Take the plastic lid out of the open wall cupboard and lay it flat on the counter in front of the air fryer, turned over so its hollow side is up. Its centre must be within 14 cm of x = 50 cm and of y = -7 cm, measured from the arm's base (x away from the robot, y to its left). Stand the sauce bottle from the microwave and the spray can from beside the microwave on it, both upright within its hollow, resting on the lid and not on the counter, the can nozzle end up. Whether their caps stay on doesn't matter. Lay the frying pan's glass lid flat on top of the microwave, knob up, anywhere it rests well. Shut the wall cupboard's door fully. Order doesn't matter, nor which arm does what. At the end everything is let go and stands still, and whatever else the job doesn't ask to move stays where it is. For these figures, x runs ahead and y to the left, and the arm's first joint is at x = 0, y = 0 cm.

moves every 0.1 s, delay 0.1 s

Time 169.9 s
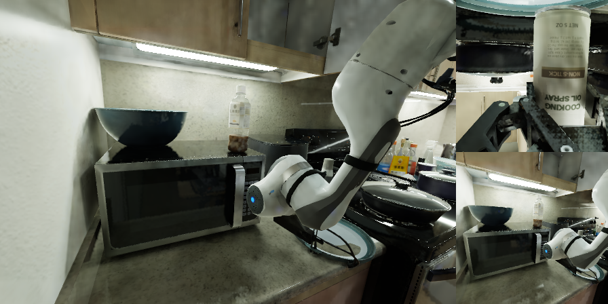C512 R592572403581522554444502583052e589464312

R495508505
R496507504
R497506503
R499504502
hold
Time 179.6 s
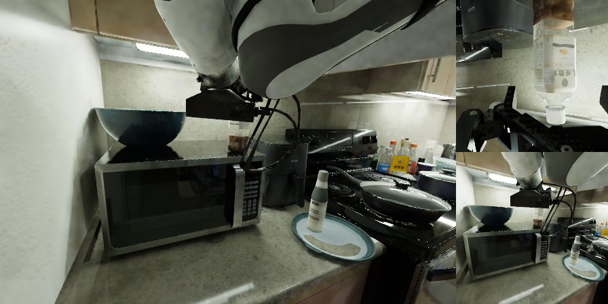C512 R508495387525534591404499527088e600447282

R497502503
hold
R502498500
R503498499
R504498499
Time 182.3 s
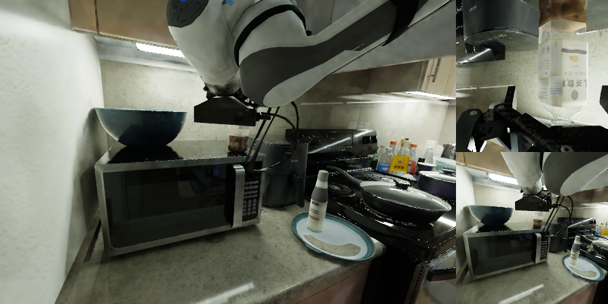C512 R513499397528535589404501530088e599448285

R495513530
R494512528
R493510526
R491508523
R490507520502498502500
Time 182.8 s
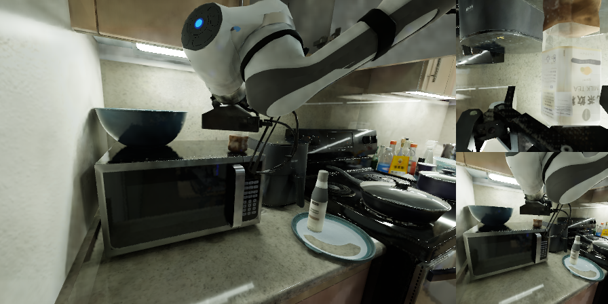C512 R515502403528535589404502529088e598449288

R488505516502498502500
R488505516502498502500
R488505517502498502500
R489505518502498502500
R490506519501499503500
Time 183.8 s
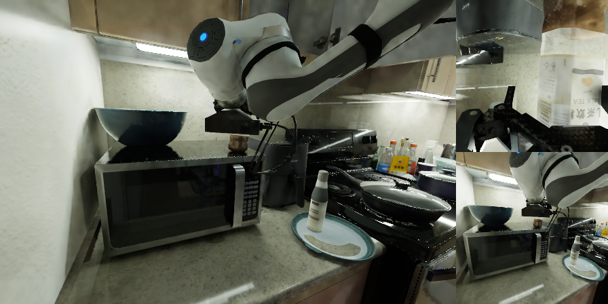C512 R516504408528535590404503529088e597450290

R488503510501498502500
R490503509
R493502507
R495501504
R497500501
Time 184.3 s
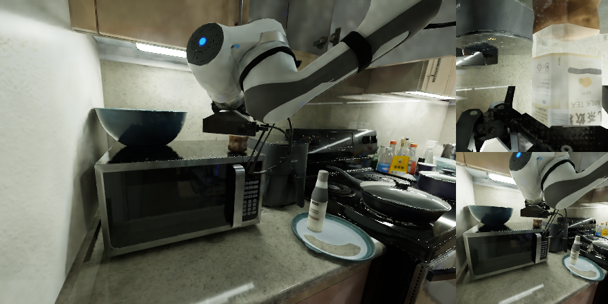C512 R514505411526534590404501528088e596451292

R499499498
R500498497
R501498497
R501499497
R501499497
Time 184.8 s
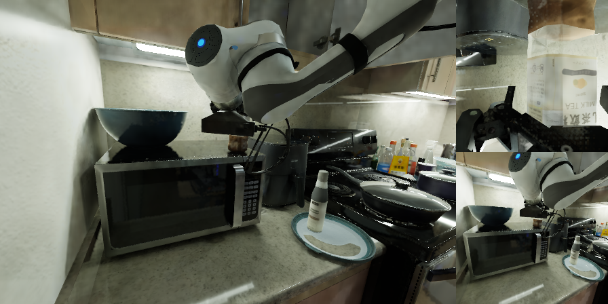C512 R513505411526534590404500527088e595451292

R501499497
R502499498
R503499498
R503499499
R503499499
R503499499501501500460
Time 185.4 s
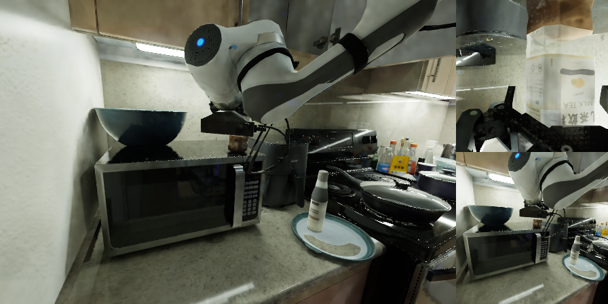C512 R513505411526534590404500527088e595451292

R503499499501501500460
R503500499500501500460
R503500498500500500460
R502500498500500500460
R502500498500500500460
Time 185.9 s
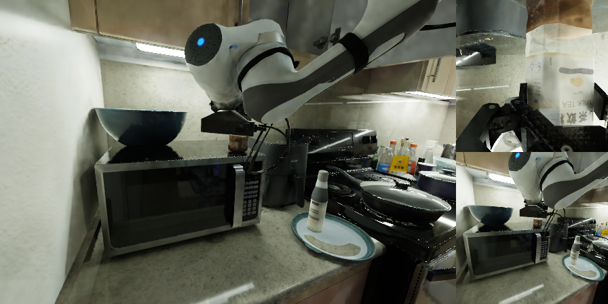C512 R513504411526534590404500527065e595451292

R501500499500500500460
hold
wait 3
R506487487500502500490
R513474474500504500490
R521474463500506500490
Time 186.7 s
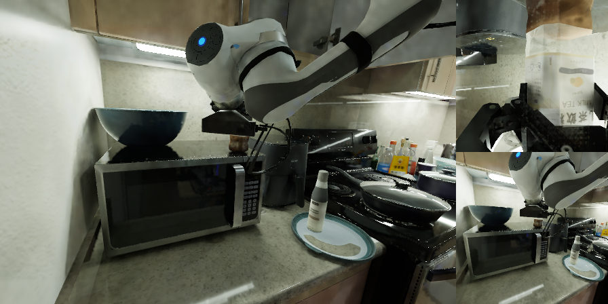C512 R514504410526534590404500528065e596450291

R526478454500507500490
R529486452499507500490
R531493452499508500490
R532496453499508500490
R531497454499508500490
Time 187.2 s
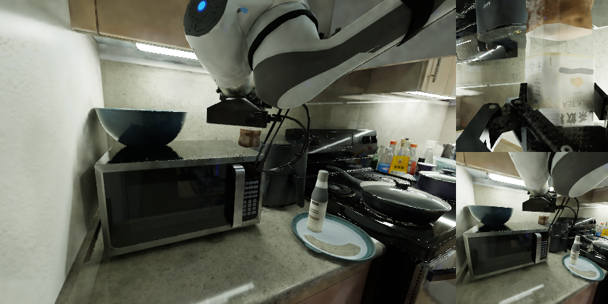C512 R523497393534533588407500536065e603446281

R532500456499509500490
R534503457499509500490
R534505459499509500490
R535511463499510500490
R536515466500510500490
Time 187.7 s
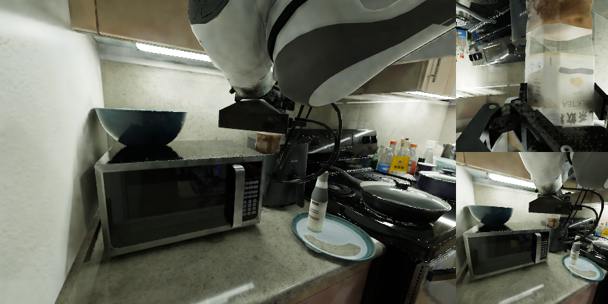C512 R535500379544534583411500546065e609444275

R536518469500511500490
R536523475500511500490
R535526479499511500490
R534528482499510500490
R533530486499510500490
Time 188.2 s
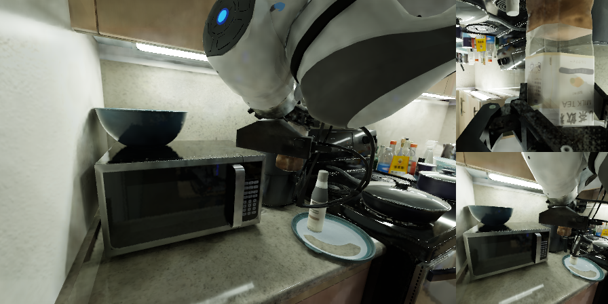C512 R547508371553533578417500556065e612443271

R532531489499510500490
R532531492499510501490
R533531495499511501490
R533532498499511501490
R532533499499510500490
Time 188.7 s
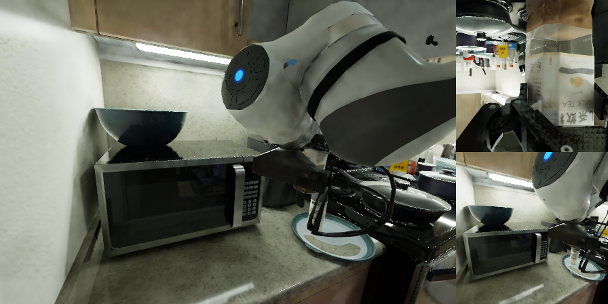C512 R561522367562533571425500566065e612443272

R531534502499510500490
R529536504499509500490
R528537506498509501490
R527538509498508502490
R527539512498507502490
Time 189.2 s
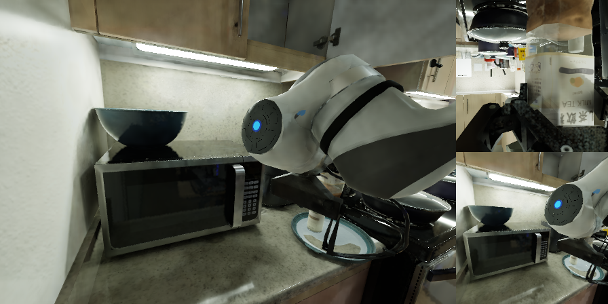C512 R575535367570532564433500574065e611444275

R526538514498507502490
R526537517498506502490
R525535521499505501490
R525534523499504501490
R525534525499503501490
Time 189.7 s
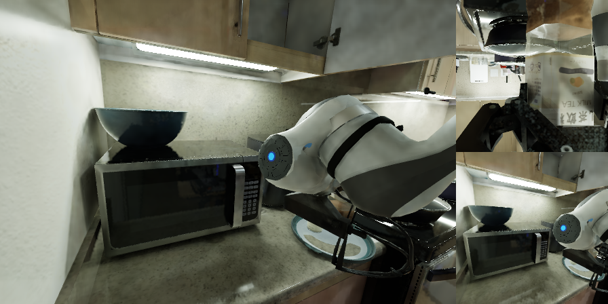C512 R588548371575533557440500580065e609445280

R524534527499503501490
R522531527
R515524523
R511521521500501501490
R508518518
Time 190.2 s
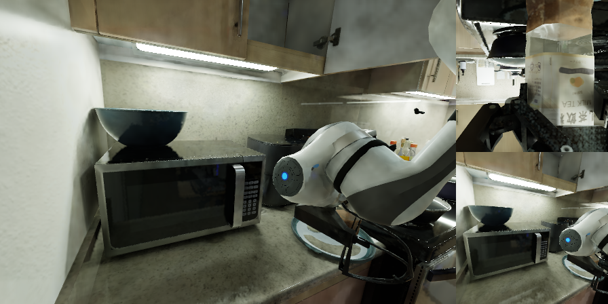C512 R598557377577533554443501582065e606446286

R507516518
R506515517499501501490
R505513516
R503511515
R501510515
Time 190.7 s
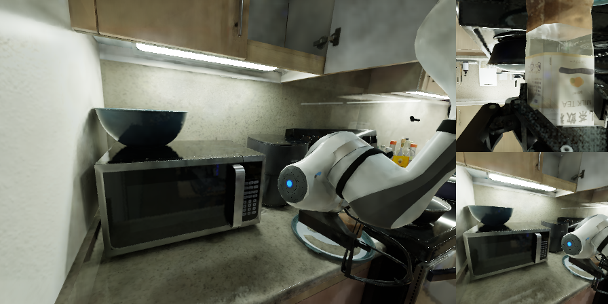C512 R603561379578533553444501583065e605447290

R500510515
R500510515
R500510515
R499508514
R497506512
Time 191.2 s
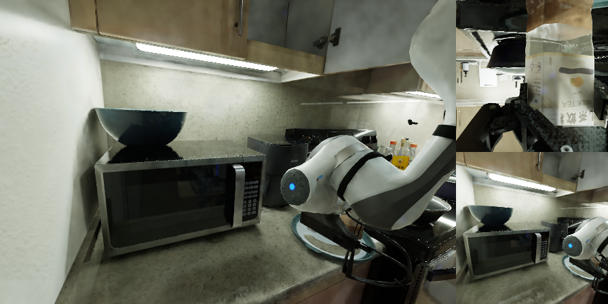C512 R605563381578533553444501583065e604448291

R495505511
R494504511
R494504511
R494503511
R495503510
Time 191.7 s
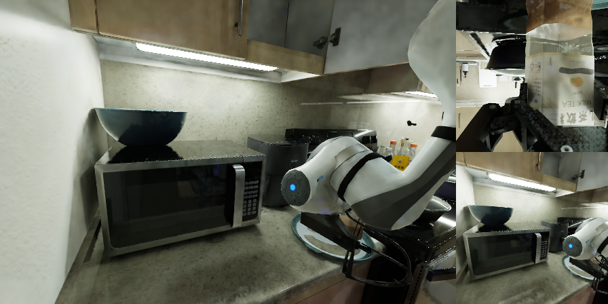C512 R605564382578533553444500583065e604448292

R496502507
R497502504
R498501501
hold
hold
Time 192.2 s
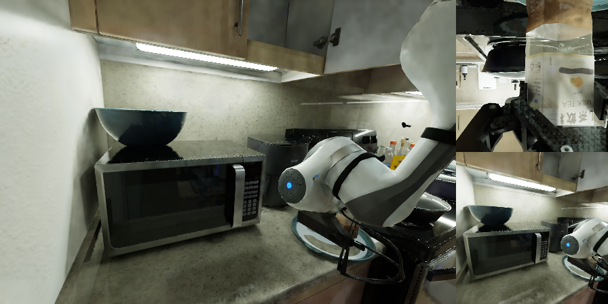C512 R604565384578534553444500583065e603449294

R500498499
R501498499
R501498499
R501498499
R501498499
R501498499
R501498499
R501505499
R501510499
R501515500
R501518500
R500519500
R499519501
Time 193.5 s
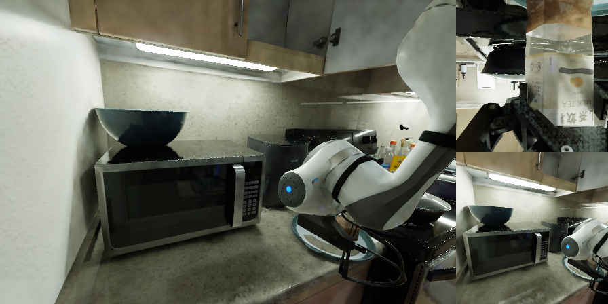C512 R604568383578534553443503582065e602450296

R498518502
R498516503502501502490
R498514503502501502490
R498513503502501502490
R498511503502501502490
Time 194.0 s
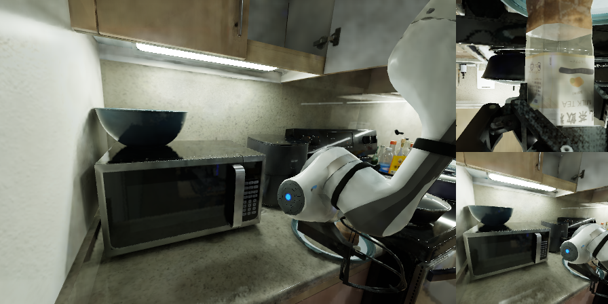C512 R604571383578534552443503582065e601451298

R498510503502501502490
R498508503503501502490
R498508503503501503490
R499507502503501502490
R499507502502501502490
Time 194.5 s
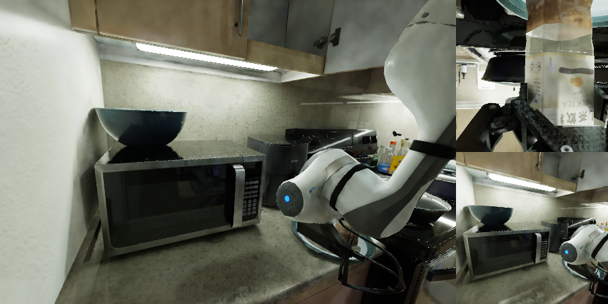C512 R604572383578534552444502583065e600452299

R499506502
R499505502
R500502502
hold
hold
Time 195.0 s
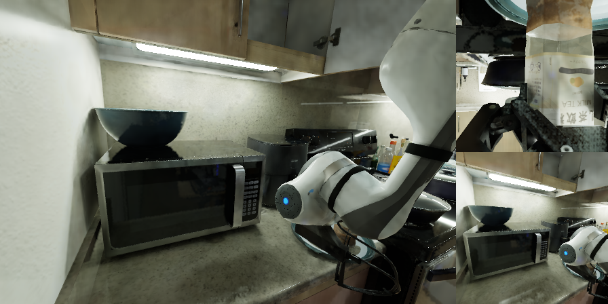C512 R604574384578534552444501583065e599452300

hold
R500499499500500500517
R500499499500500500517
R500499499500500500518
R500499499500500500511
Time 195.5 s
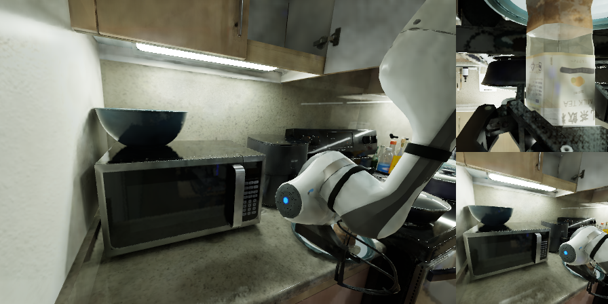C512 R604574384578534552444500583075e599452300

hold
hold
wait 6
R485488488
R469476477
R464455473497500504500
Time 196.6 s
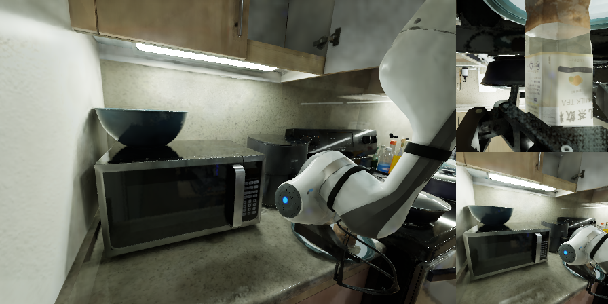C512 R601573383578535553444499583082e601451297

R466436474494501507500
R482420485491501511500
R497411494489502514500
R517417504488502516500
R530429511487502518500
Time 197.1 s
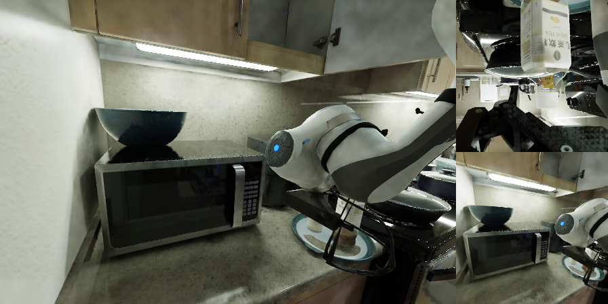C512 R592551379574546549445499584082e610445283

R540453517488501515500
R544473519490501512500
R542489518491500509500
R540500518492500508500
R539503518493500507500
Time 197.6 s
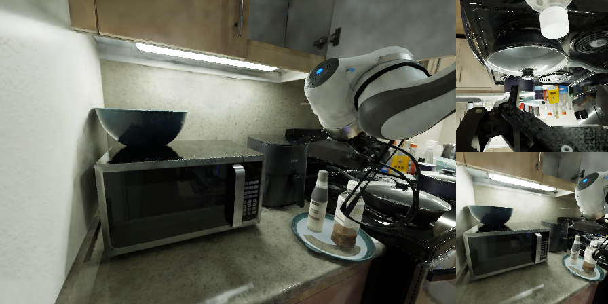C512 R608533387566563542447498585082e625442268

R539503519493500507500
R540503520494500506500
R541502521495500506500
R541502522495500505500
R541503523496499504500
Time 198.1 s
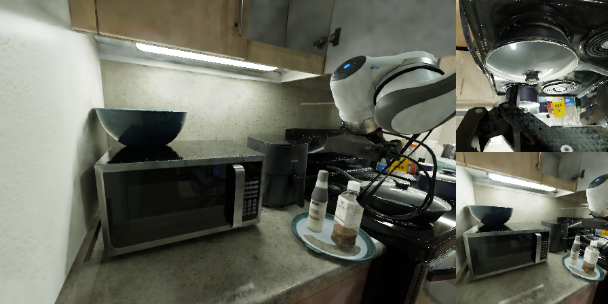C512 R622534393561569538449499586082e628442268

R541505524496499504500
R541507525496499503500
R542510527496499502495
R543513528497499501495
R543515529497500501500
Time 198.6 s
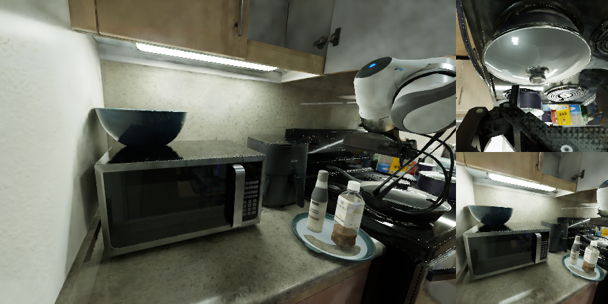C512 R640536400556575535449498586077e630443270

R544517529
R544519530
R542519529
R531515524498498498500
R527513522498498498494
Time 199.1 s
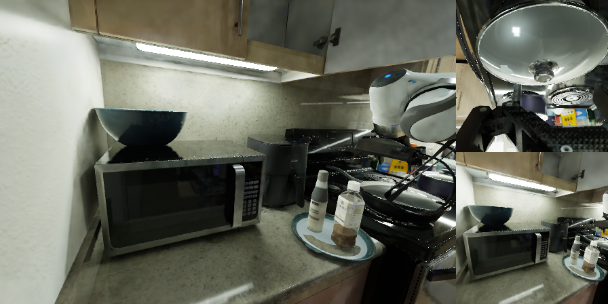C512 R654542407555576534450498587077e629443277

R524511520498498498494
R524510519498499498495
R523509517
R520508516
R517507515
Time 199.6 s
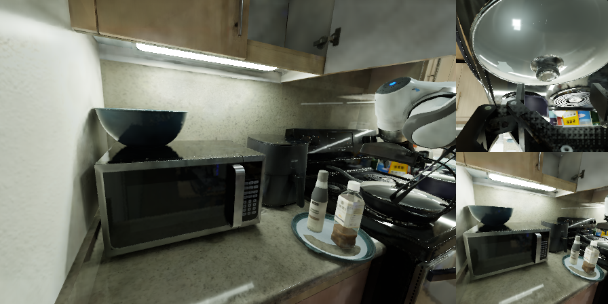C512 R661545410555577533450499587071e628444283

R515507514
R514506513
R514506513499498499500
R513505512
R513505511
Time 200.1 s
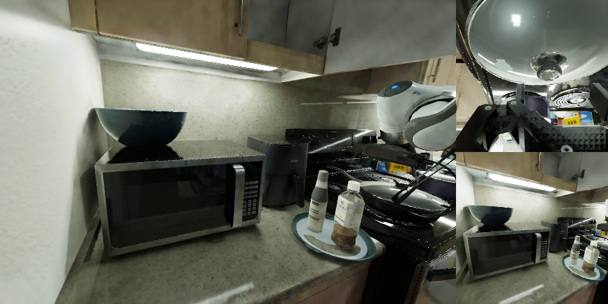C512 R664547412555577533450498586071e628444286

R510504510
R508503509
R506503508
R505503508
R505503508
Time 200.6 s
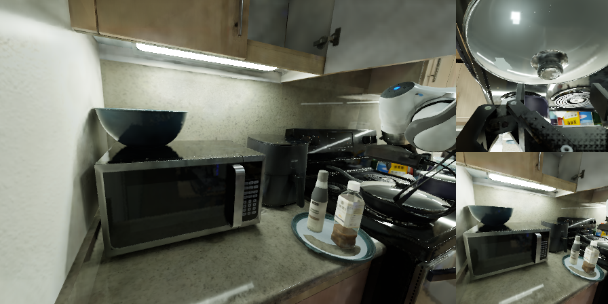C512 R666547413555577533449499586071e627444287

R505502507
R503502505
R501501503
hold
hold
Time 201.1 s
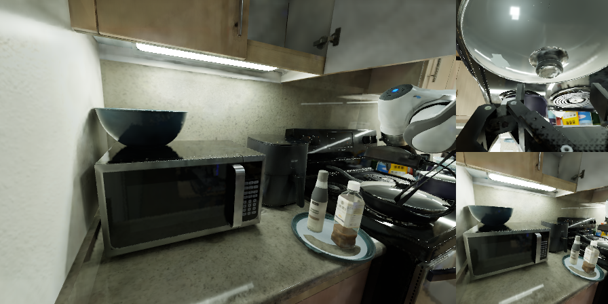C512 R667548415555576533449500586071e627445289

R499499499
R499499498
R500499498
R500499498
R499499498
R499499498
R499499498
R499499498
R507511502500500501493
R514520505500500501493
R519528508500500501494
